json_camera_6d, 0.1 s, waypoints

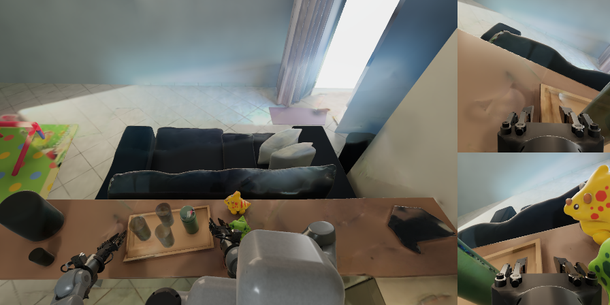R -71 335 1081, -37 -24 90, 89 17 41, 46. L -511 385 1023, 8 -29 95, 91 -36 -19, 45. Camera 1104, 3 -66 -75
{"right": {"position": [-0.071, 0.335, 1.081], "rotation": [0.252, -0.956, -0.152, 0.895, 0.170, 0.413], "gripper": 0.046}, "left": {"position": [-0.511, 0.385, 1.023], "rotation": [-0.402, -0.885, -0.235, 0.912, -0.364, -0.190], "gripper": 0.045}}

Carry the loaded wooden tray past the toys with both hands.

{"right": {"position": [-0.084, 0.326, 1.069], "rotation": [0.255, -0.956, -0.142, 0.891, 0.175, 0.419], "gripper": 0.046}, "left": {"position": [-0.511, 0.384, 1.023], "rotation": [-0.408, -0.882, -0.235, 0.910, -0.369, -0.190], "gripper": 0.046}}
